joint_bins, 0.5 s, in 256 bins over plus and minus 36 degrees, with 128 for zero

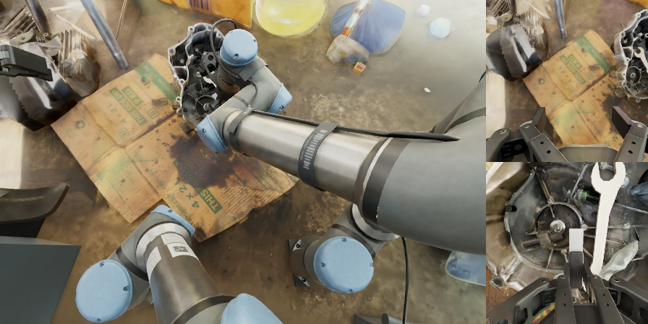R joints -50 -100 -117 -37 87 0, 518 -19 127, 24 13 -96, 62 -79 5, 20. L joints -44 -54 -109 -84 71 40, 376 338 435, 49 3 -87, 3 -100 -2, 88. Camera 54 -18 755, 37 -7 -93, -9 -100 3

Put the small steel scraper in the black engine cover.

128 110 126 156 126 135 0 128 128 128 128 128 128 255
